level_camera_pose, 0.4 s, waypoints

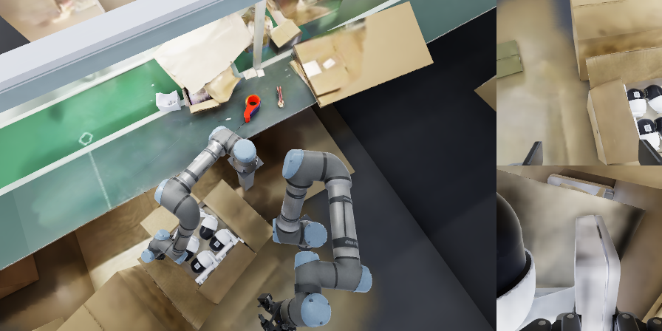R -504 1715 -43, 22 92 32, -86 3 51, 25. L 69 979 -301, -37 87 -31, -63 1 78, 88. Camera 1419, 0 96 26, 100 0 0
R374929239522592532414503551025 L517745175463587469437501578088

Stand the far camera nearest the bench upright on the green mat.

R373888237509599514414501551000
